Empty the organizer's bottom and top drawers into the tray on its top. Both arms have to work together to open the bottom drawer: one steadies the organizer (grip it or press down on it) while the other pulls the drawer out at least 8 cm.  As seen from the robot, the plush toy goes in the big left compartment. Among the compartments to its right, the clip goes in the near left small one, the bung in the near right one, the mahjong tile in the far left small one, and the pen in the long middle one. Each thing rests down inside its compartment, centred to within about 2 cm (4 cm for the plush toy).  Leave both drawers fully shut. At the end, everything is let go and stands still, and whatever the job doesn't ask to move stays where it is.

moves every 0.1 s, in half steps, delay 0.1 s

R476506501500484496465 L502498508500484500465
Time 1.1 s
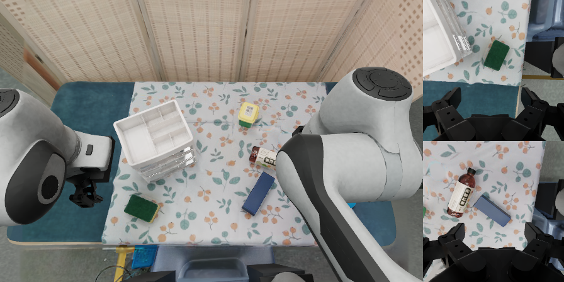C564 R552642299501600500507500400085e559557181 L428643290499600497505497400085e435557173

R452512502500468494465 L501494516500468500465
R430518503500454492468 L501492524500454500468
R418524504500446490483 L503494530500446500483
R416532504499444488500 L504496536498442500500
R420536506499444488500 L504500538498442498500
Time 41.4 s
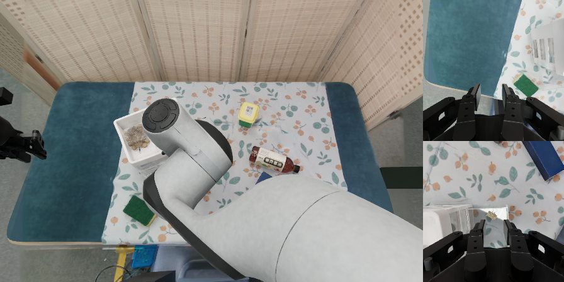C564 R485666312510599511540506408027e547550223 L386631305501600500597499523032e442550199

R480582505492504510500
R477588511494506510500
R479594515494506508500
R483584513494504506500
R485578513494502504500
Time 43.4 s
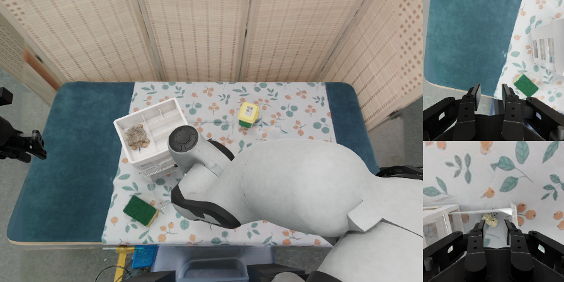C564 R484696312503600507535506407027e542556246 L386631305501600500597499523032e442550199

R485510511
R486508509
R490506508
R494502504
hold
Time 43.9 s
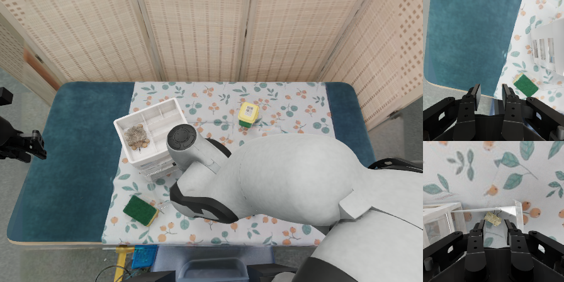C564 R482698314502600507535505407027e541557248 L386631305501600500597499523032e442550199

R502496498
R504494496
R504494496
R504494496
R504494496
R504494496
R504494496
R504494496
R504496496
R504496496
R504498496
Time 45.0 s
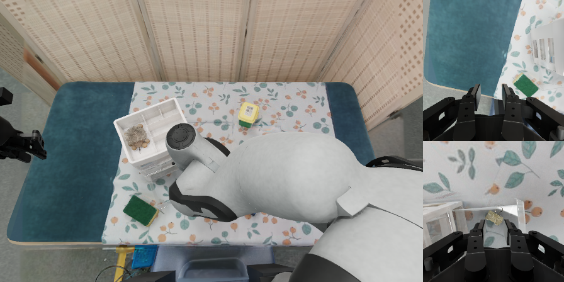C564 R481698314502600507535505407027e541557249 L386631305501600500597499523032e442550199

R504498496
R504500496
R504502496
R502502496
hold
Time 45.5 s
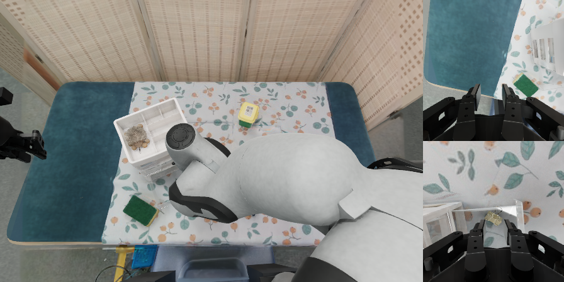C564 R482697314503600507535505407027e541557248 L386631305501600500597499523032e442550199

hold
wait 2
R498520500500502498500
R498536500500504496500
R498546500500504496500
R496554500
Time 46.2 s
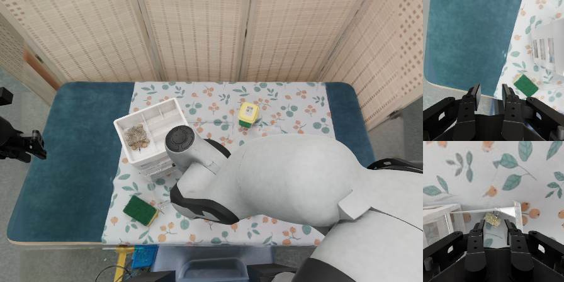C564 R483698313505600507534505406027e541557249 L386631305501600500597499523032e442550199

R494556504
R492552508
R492544510
R489540512
R487536513
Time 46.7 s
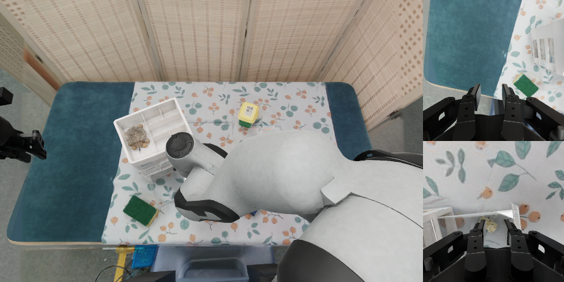C564 R483704312506600507533505406027e539559252 L386631305501600500597499523032e442550199

R487536513
R487538513
R487534513
R487530513
R487526513
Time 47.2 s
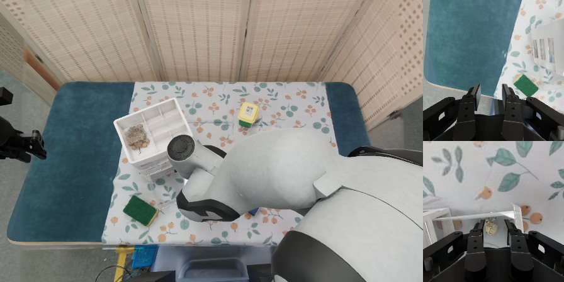C564 R483707312506600507533505406027e538560254 L386631305501600500597499523032e442550199

R487522515
R487520513
R489516512
R494508510
R496500506
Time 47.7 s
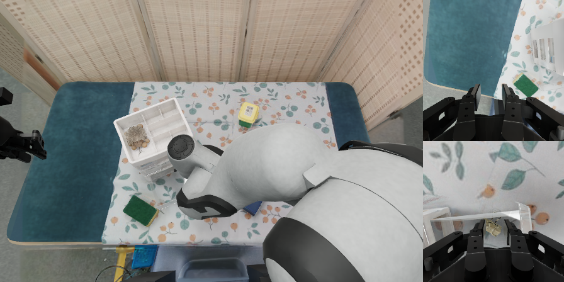C564 R482710313505600506533504406027e537562257 L386631305501600500597499523032e442550199

R500494502
R502496496
R502496494
R504496494
R504496496
R504496496
R504496496
R504496496
R504496496
R504496496
R504496496
R504496496
R504496496
R504496496
R504496498
R502496500
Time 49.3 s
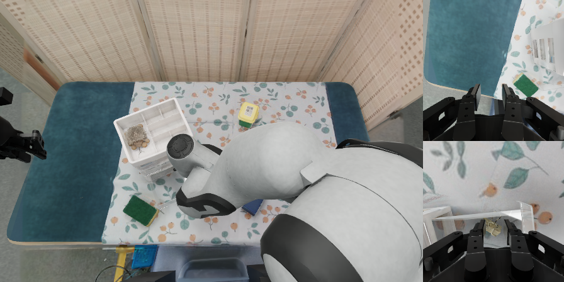C564 R482710314505600506534504406027e537563258 L386631305501600500597499523032e442550199

hold
hold
hold
hold
hold
R500502500500502498473
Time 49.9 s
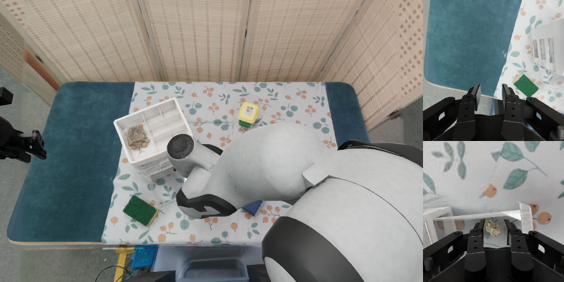C564 R482710314505600507534505406027e537562257 L386631305501600500597499523032e442550199

R500502500500502500473
R498500500500500500476
R500504498500500500487
R500504498498500500487
R500506498498500500487
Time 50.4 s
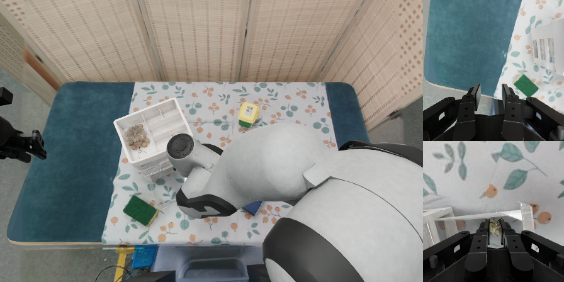C564 R482709314505600507533505406014e537562256 L386631305501600500597499523032e442550199

R500506498
R500506498
R500506498
R500506498
R496492494
R492478492
R489458485
R483438483
R483416485
R485400485
R493380488500496502490
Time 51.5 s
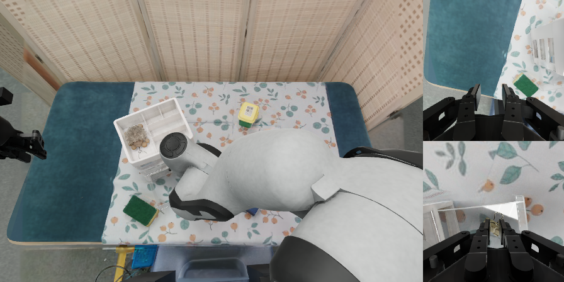C564 R480704312507600506533504406014e537560253 L386631305501600500597499523032e442550199

R498368490500494502490
R498352490498484504490
R497340488498474506490
R493332488496466506490
R486330489496462508490
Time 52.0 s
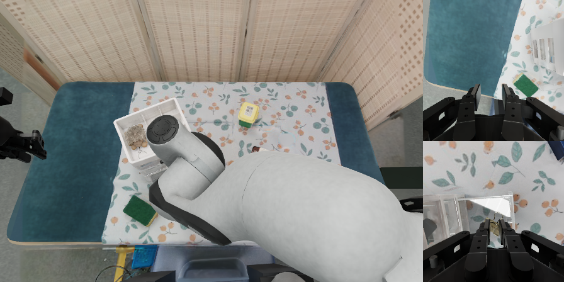C564 R478680310507600506539503408014e543552235 L386631305501600500597499523032e442550199

R470338507494458508490
R453350522492454510490
R434398545490454510490
R421442565488456509490
R419478572488460509490
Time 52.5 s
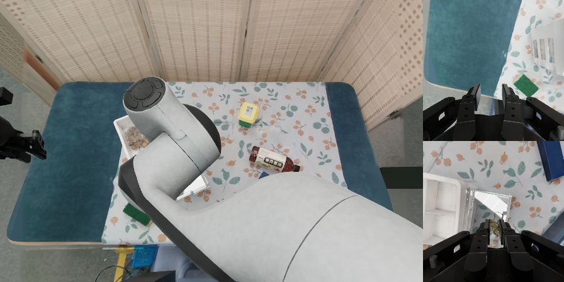C564 R476652312505600507561502421013e547550223 L386631305501600500597499523032e442550199

R433504561486472509490
R439514559488476507490
R447514558490478506490
R451506556492478504490
R458500552496480504490
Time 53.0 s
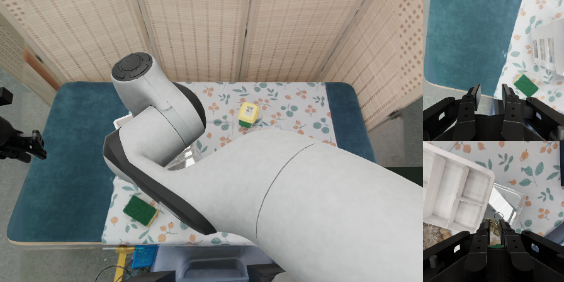C564 R467652320502600503573501431013e543552234 L386631305501600500597499523032e442550199

R462496548496482504490
R466496541498484502490
R470496537498486502490
R470498535498488502490
R471498533498488502490
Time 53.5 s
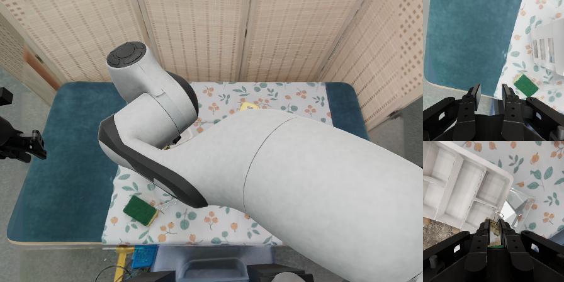C564 R463652325501600501577500436013e541554240 L386631305501600500597499523032e442550199

R471500531498486502490
R473500527498488502490
R475498523498490502490
R479498519498492502490
R481496515498492502490
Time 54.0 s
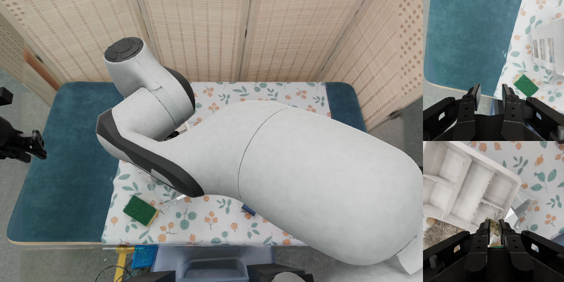C564 R462653327501600501579500438013e540555243 L386631305501600500597499523032e442550199

R481496515498492502490
R483496513500492502490
R483498513500494502490
R490500510
R494502506
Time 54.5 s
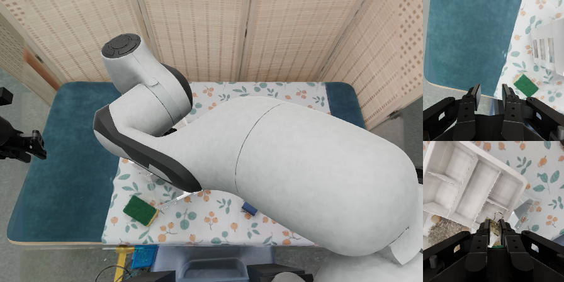C564 R460652329500600500580500440013e539556245 L386631305501600500597499523032e442550199

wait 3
R504498498
R504498498
R504498498
R504498498
R504498498
R504498498
R504498498
R504498498
R504498498
R502498496
R502498496
R502498496
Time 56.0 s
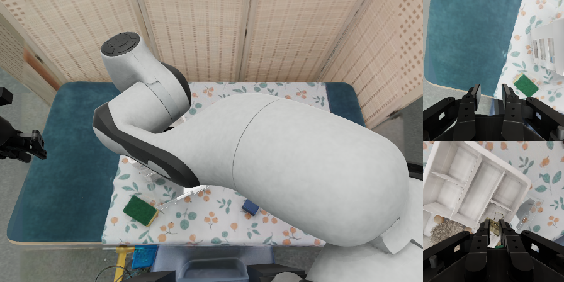C564 R459652330500600500581500441013e539556246 L386631305501600500597499523032e442550199

R502500496
R502502496
R502502496
R502504498
hold
hold
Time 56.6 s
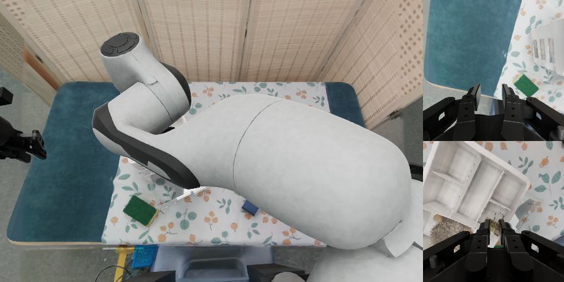C564 R459652329500600500581500441013e539556246 L386631305501600500597499523032e442550199

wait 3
R498518498
R496536496
R496544498
R496546500
R494534504
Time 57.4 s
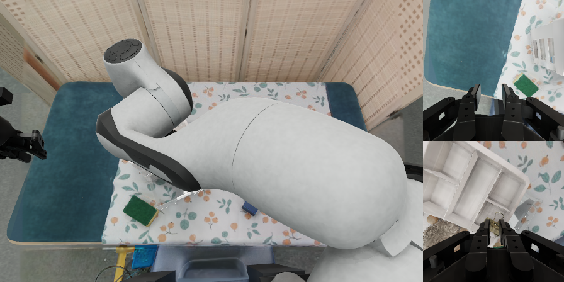C564 R460655328500600500581500441013e539556246 L386631305501600500597499523032e442550199

R492522508
R490514510
R487512511
R490512510500502502514
R490510508498502502508
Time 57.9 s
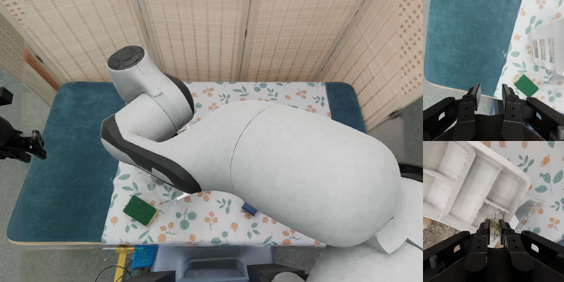C564 R460658328500600501581500442013e539556246 L386631305501600500597499523032e442550199

R492508506498502500508
R494502506
R494496506
R494492504
R498492502
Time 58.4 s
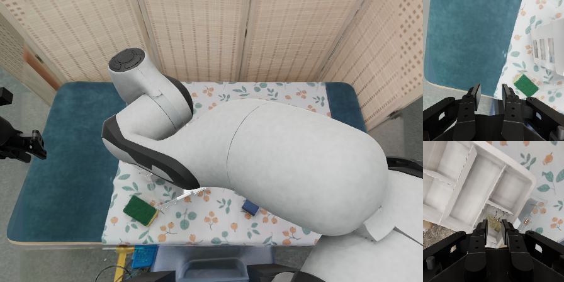C564 R459660329500600500580500441021e538557248 L386631305501600500597499523032e442550199

R500494498
R502498496
R504500496
R504500496
R502484498
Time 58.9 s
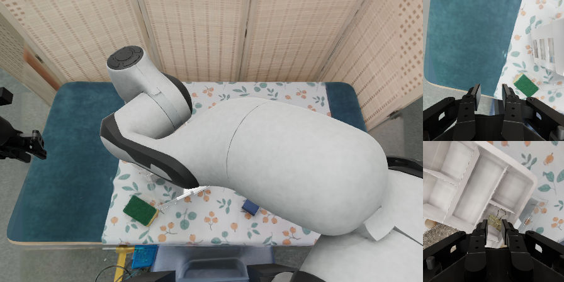C564 R459659329500600500580500441021e538557248 L386631305501600500597499523032e442550199

R500470502
R505460486502490498529
R509456466504478498529
R519470441506464494526
R528484419508454492514
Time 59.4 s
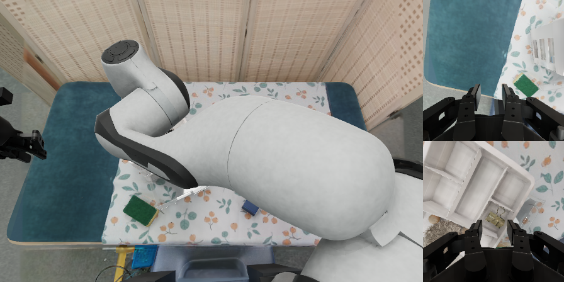C564 R458655328501600500583499444043e538557246 L386631305501600500597499523032e442550199

R538498406510448490500
R544508400510444490500
R546516404512444491500
R548520410514444493500
R550532414514444493500
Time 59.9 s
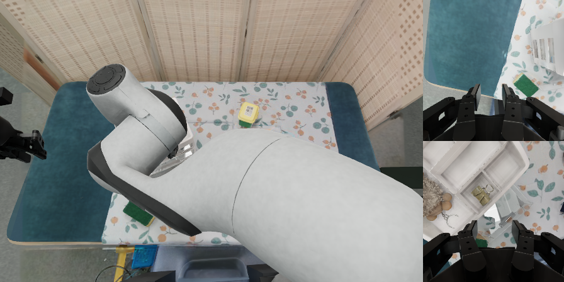C564 R461655314506600504596495472050e541553236 L386631305501600500597499523032e442550199

R550542416514444493500
R549558424512450493500
R549570430512454493500
R547578438510458494500
R545584444510460494500
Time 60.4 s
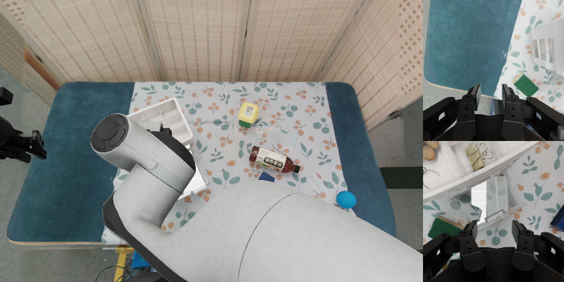C564 R465664300509599511600491501050e543550226 L386631305501600500597499523032e442550199

R544586450510462496500
R542586452508462496500
R534564463506472498500
R532566463504472498500
R528572465504470498500
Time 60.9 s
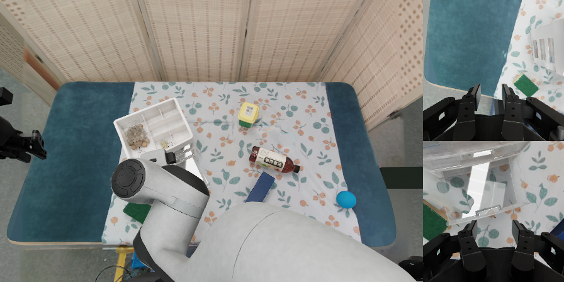C564 R470678293510598518597487521050e543550225 L386631305501600500597499523032e442550199

R528586459504466496500
R524574463502474498500
R522582465500480500500
R517586469500480500500
R515572477500486502500
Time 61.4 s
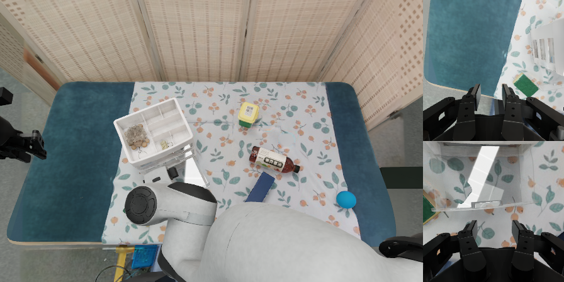C564 R473690288510597523591482537050e541552230 L386631305501600500597499523032e442550199

R513578487498492504500
R508580498496498504500
R497568524500498506500
R482556541504498508500
R469542557509498512500
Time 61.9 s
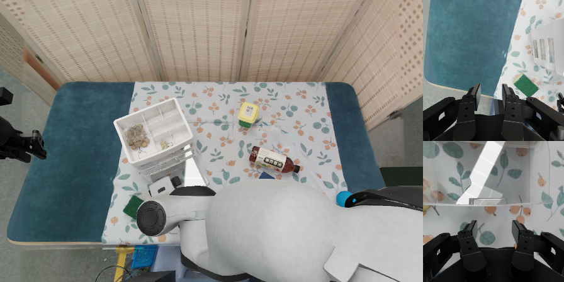C564 R475702288509596527589480541050e537555240 L386631305501600500597499523032e442550199

R461532564513498517500
R459524566521496523500
R459518566529494527500
R459516566533494531500
R459514564533494531500
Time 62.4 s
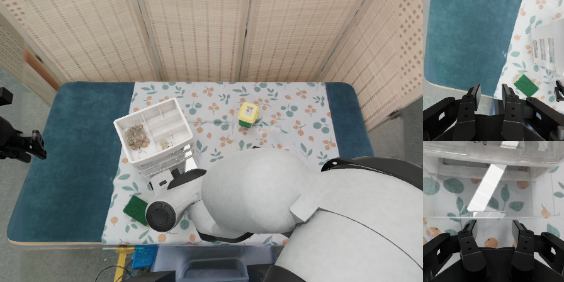C564 R469706302497590543590483541050e533560250 L386631305501600500597499523032e442550199

R468512541519496523500
R470512539517496519500
R474510535517496517500
R477508533519496519500
R481508521511498515500
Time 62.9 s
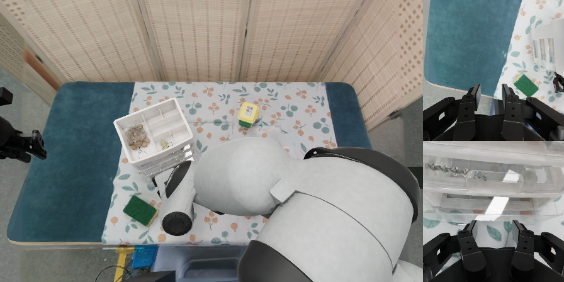C564 R464707312484580557590488542050e529564255 L386631305501600500597499523032e442550199

R483508515503500512500
R485508511500500510500
R490506510497500512500
R494508504496500508500
R498508504494500508500
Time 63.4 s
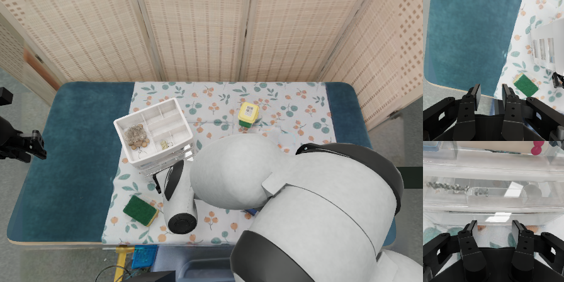C564 R460707318476574563591494541050e528566257 L386631305501600500597499523032e442550199

R498508504494498508500
R498508506494498510500
R498510506492500510500
R500510500492500506500
R502508498492500504500
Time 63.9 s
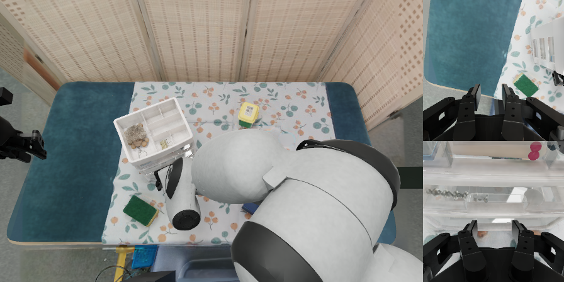C564 R459707320472572563591498542050e528567259 L386631305501600500597499523032e442550199

R502508496492500502500
R504508494492500502500
R504508494492500502500
R504508494492500502500
R504508494494498500500
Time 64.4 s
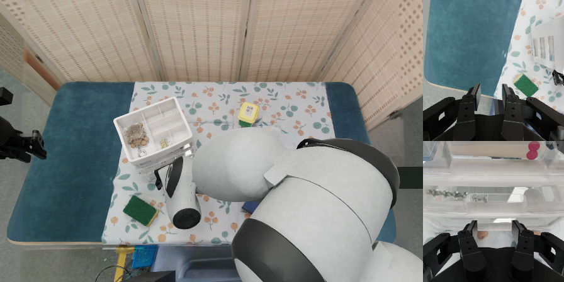C564 R459707321472573563591499541050e529567260 L386631305501600500597499523032e442550199

R504508494
R504508494
R502504492
R500502494
R498498496
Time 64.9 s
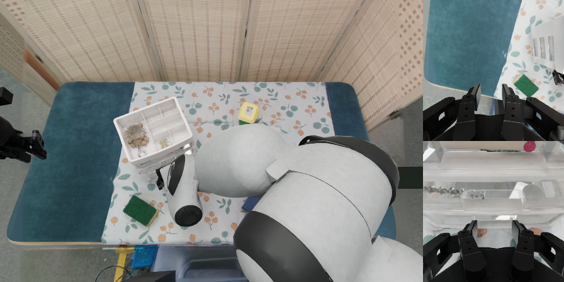C564 R459709320472574561591501542050e529568261 L386631305501600500597499523032e442550199

R500496498
R500496498
R502496500
R502496500
R502496500
R502496500
R502496500
